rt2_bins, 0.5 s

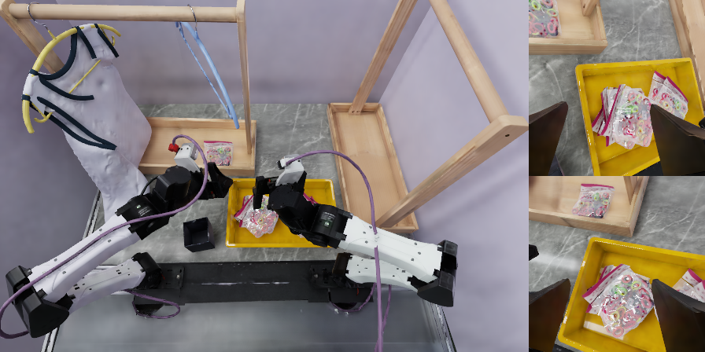R 214 -68 241, 86 32 -39, 26 -94 -22, 87. L 245 89 222, 77 -44 -45, -22 -86 47, 87. Camera -123 -39 936, 47 -2 -88, -1 -100 1

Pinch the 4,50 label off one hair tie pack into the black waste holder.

0 124 129 110 113 128 170 151 128 128 128 128 128 128 107
